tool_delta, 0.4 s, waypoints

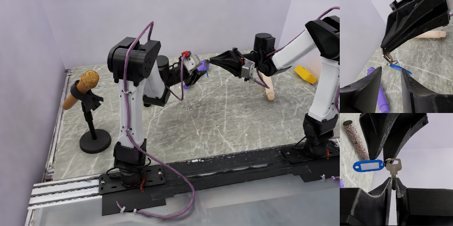R 163 491 874, -98 3 -20, -4 -100 4, 6. L 117 509 855, 88 -15 46, 47 50 -73, 32. Camera 687, 0 65 76, 100 1 0

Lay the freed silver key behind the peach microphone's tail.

R502501502500502500494 L500504503498501498501
